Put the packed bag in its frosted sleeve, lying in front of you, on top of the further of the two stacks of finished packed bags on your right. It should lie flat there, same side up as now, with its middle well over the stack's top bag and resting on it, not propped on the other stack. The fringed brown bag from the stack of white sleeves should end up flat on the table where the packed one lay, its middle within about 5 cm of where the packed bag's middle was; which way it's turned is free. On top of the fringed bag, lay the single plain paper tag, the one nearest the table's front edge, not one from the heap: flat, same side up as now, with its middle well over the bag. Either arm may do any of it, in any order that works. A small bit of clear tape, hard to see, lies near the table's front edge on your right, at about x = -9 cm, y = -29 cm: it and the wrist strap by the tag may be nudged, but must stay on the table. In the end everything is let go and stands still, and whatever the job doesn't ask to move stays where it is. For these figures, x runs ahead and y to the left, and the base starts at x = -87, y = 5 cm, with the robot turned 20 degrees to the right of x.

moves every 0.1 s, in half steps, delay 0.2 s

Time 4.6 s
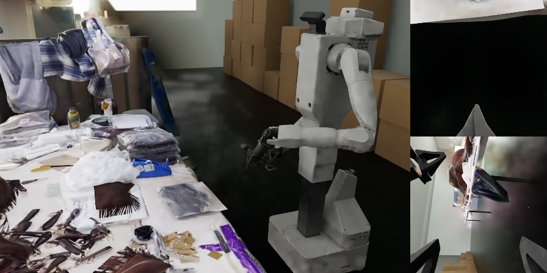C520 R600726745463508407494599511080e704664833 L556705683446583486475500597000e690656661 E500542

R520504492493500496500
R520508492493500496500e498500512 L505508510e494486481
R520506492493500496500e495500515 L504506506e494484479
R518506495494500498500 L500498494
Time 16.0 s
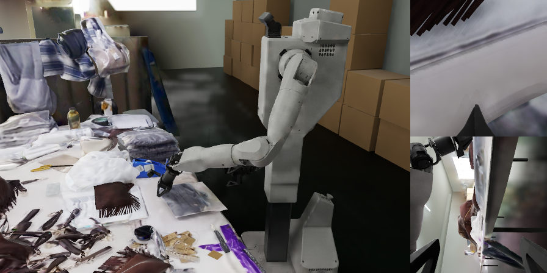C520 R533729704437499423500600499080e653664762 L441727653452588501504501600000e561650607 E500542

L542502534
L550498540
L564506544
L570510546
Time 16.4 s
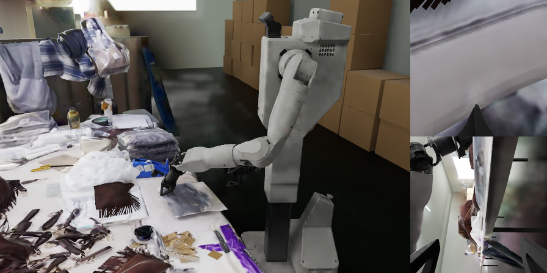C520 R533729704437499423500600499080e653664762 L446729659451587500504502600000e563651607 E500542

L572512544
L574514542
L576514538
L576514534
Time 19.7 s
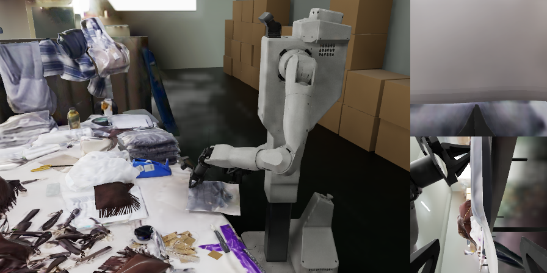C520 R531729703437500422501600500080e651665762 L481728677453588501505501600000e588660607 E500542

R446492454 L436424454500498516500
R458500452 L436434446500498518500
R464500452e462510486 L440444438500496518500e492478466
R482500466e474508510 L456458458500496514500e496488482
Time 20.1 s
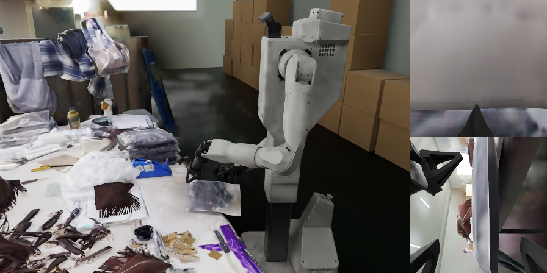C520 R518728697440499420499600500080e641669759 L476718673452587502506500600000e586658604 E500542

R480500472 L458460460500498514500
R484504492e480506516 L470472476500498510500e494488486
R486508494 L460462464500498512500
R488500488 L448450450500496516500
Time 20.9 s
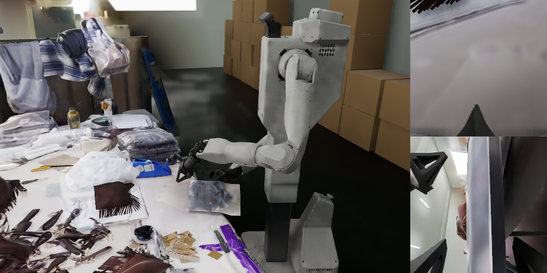C520 R513728688440500420500600500066e633671759 L465709659442581502505501600000e585652595 E500542

R500456498498498504470e510498524 L456454458498496514500e490482480
R498448502494500504476 L456454458498498514500
R502448502496500502477 L448448452500498518500
R498448500494500504477 L444446446500498518500
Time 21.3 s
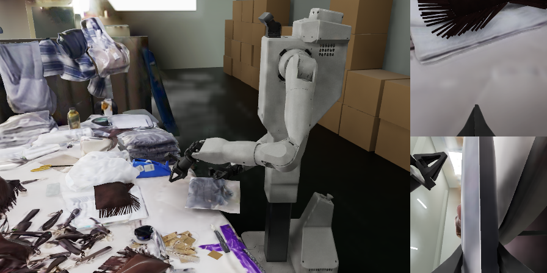C520 R513724687440503420502600502024e635671761 L457703648436577501503501600000e583647590 E500542

R498466496494500504490 L448448442498496516500
R500488496 L454448454500498516500
R498486498 L468460476500498512500
R498484498 L472464478500498510500
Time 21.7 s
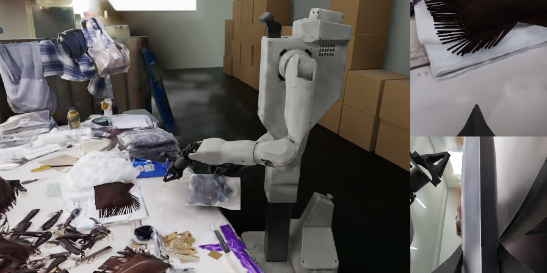C520 R513720688440503420502600502024e638670763 L450698639431572501503501600000e582644586 E500542

R498486496 L472464482500500510500
R498488498 L470464480500498510500
R498492498e496500510 L470462478500498510500
R498494498 L472464482500498510500
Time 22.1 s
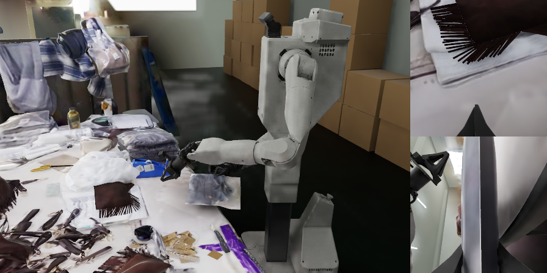C520 R513719688440502420501600502024e638670763 L448696637429570502503501600000e582643585 E500542

R498496500 L474464482500498510500
R496498504 L474464482500498510500
L474464482500500510500
L476466486498500510500
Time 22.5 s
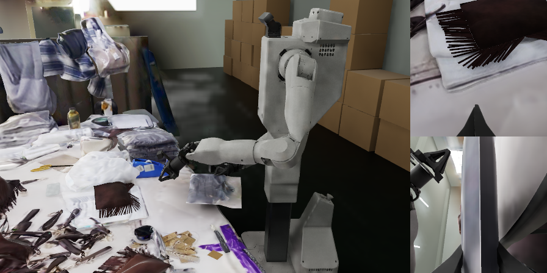C520 R513718687441501420501600500023e638670763 L446695634428569501503501600000e581642584 E500542

L480470490498498508500
L482472494500498506500
L482472496502498506500
L484472496500498508500
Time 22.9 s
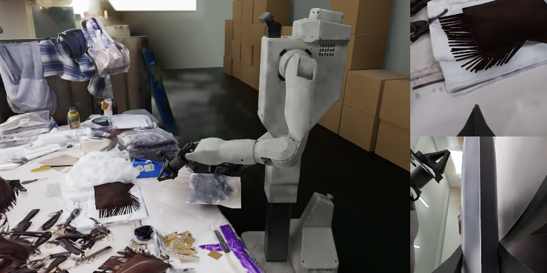C520 R513718687440501420501600500024e638670764 L445694633427568501503502600000e581641584 E500542

L482472496500500508500
L488480498
L492486498
L496492498
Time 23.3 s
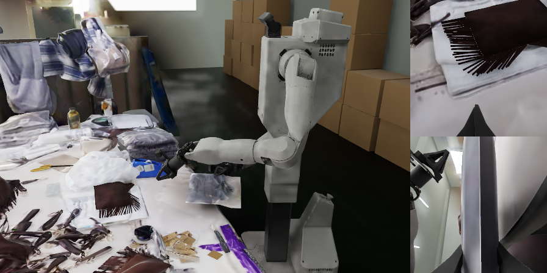C520 R513718687440501420501600500024e638670764 L443692632426567501502502600000e581641584 E500542

hold
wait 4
R492482524500504500490
R486464544500508500490
R484452558498512500490
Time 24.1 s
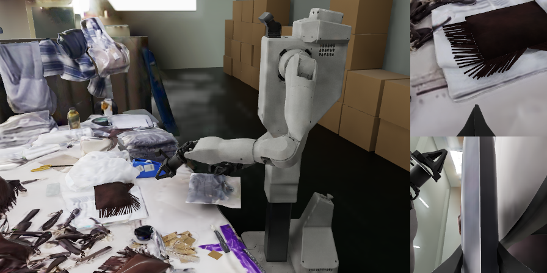C520 R513717687440501420501600501024e638670764 L443691632425566501502502600000e580641583 E500542

R490458556500510500490
R494460548500508500490
R494458550500510500490
R492458550500510498490
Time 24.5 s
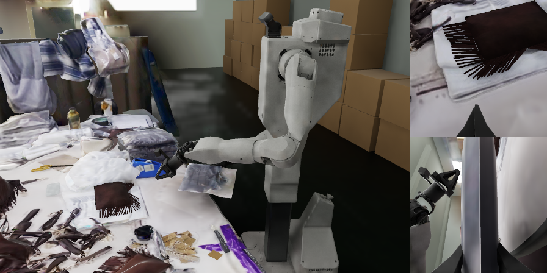C520 R508708699434500425500600500024e642669766 L443691632425566501502502600000e580641583 E500542

R492458550500510498490
R490458550500510500490
R490456548498508500490
R488454550498508500490
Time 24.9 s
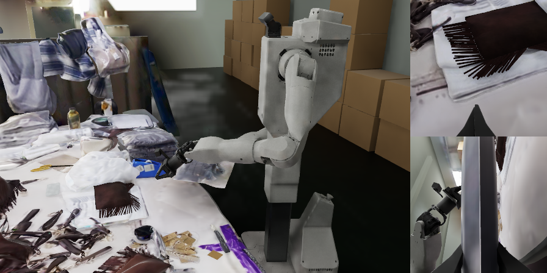C520 R506700709428501431501600501024e646667767 L443691632425566501502502600000e580641583 E500542

R488456552500510500490e518494490
R488460552500510500490e516494488
R486460550498510500490
R484464550500510500490
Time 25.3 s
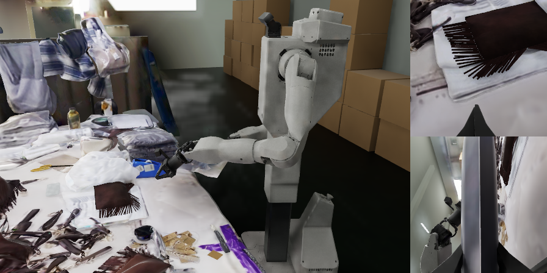C520 R502691721423501436500600501024e649666767 L443691632425566501502502600000e580641583 E500542

R482466552500510500490
R478468558498512500490
R476474558498512500490
R472478556500510500490
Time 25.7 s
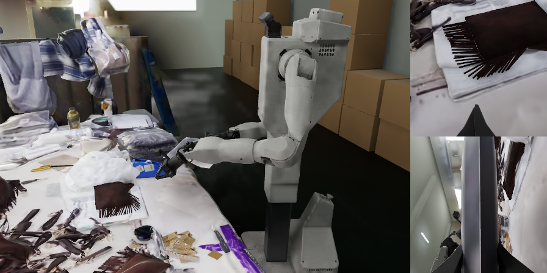C520 R498683732418500442500600500024e649666766 L443691632425566501502502600000e580641583 E500542

R468478556500510500490
R464480558500510502490
R464484558500512502490
R462492558500512500490
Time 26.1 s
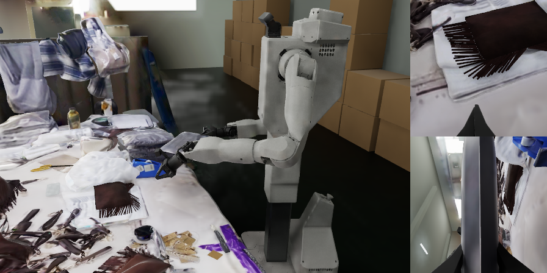C520 R492679745414501449501600500023e647667767 L443691632425566501502502600000e580641583 E500542

R462498560500510500490
R460500560500510500490
R460502560500510500490
R460502560500510500490
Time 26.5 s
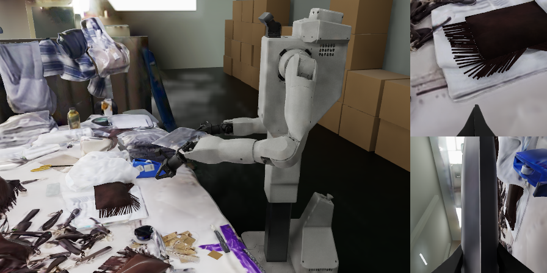C520 R486677755411500455500600500023e642669767 L443691632425566501502502600000e580641583 E500542

R460502562500512500490
R458502562500512500490
R458502562500510500490
R460502562502510500490
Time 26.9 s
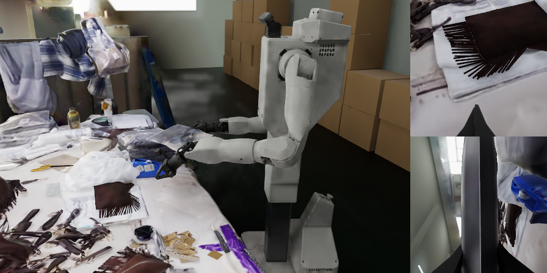C520 R477678769407499463500600499023e634671769 L443691632425566501502502600000e580641583 E500542

R460500564502510500490
R460500564500510500490
R458502562500510500490
R458500564500512500490
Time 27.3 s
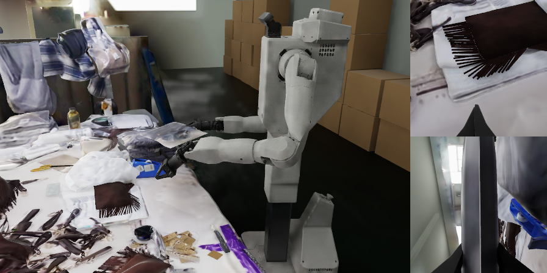C520 R470678781405499470500600500023e627672772 L443691632425566501502502600000e580641583 E500542

R458500564500512500490
R458500564500512500490
R458500564502510500490
R458500564502510500490
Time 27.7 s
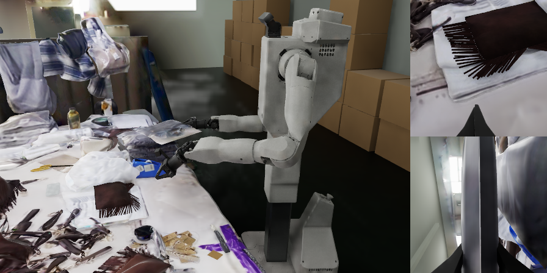C520 R462678793403499477499600499023e618673774 L443691632425566501502502600000e580641583 E500542

R458498566500510500490e448500506
R458496566500512500490e448500504
R458498562500512500490
R458500558500510500490
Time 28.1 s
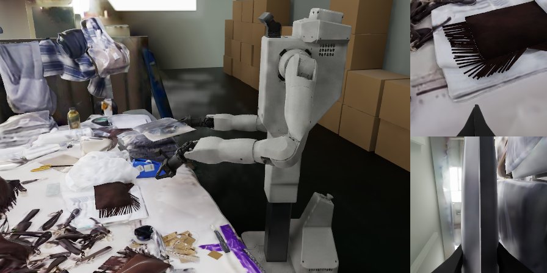C520 R454678807401499485500600500023e609673777 L443691632425566501502502600000e580641583 E500542

R460502560502510500490
R460496568502510500490
R460492572502512502490
R458494570502512502490
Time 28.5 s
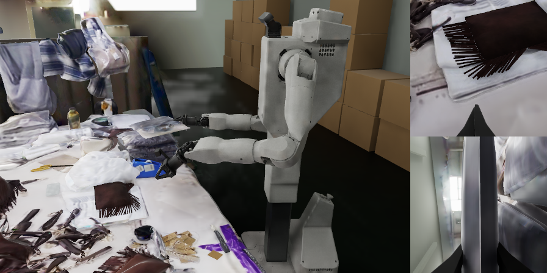C520 R446679817400500492500600499023e600672779 L443691632425566501502502600000e580641583 E500542

R458496566502510502490
R458496564502510500490
R460494568502512500490e442484512
R460494570502512502490e440482512
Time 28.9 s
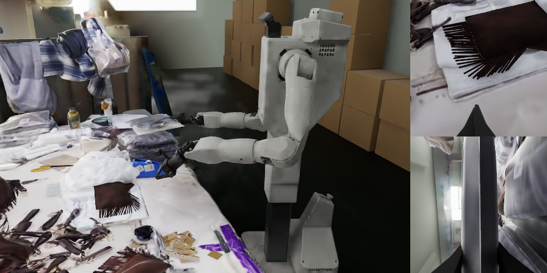C520 R438680830400500500500600499023e590670783 L443691632425566501502502600000e580641583 E500542

R458496564500512502490
R462520552500508500490 L478510512500500500520
R470538544502506500490 L456520522500500500520
R484560528 L442524532502498502514
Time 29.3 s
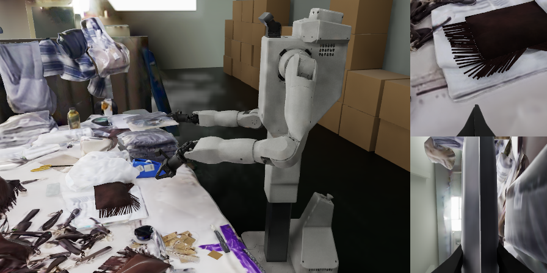C520 R431680843400499508499600499023e580667786 L442691632425566501502502600002e579641584 E500542

R494572514 L444526544
R500564500 L444526542
R500552500 L440522536
R498530504 L440520532
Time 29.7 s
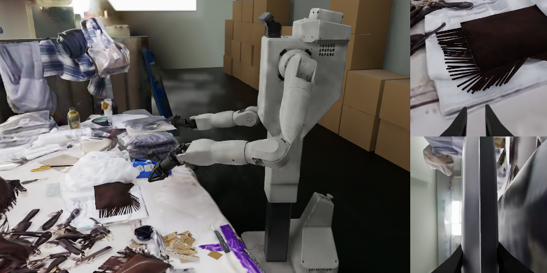C520 R428691848401499511499600499023e573664789 L432696636424565500502502600018e572644592 E500542

R496518506 L440520536500500502500
R496502506502500502527 L442522538
R498496504502500500527 L442524538502500502500
R514498504502500500540 L442522538e454510566
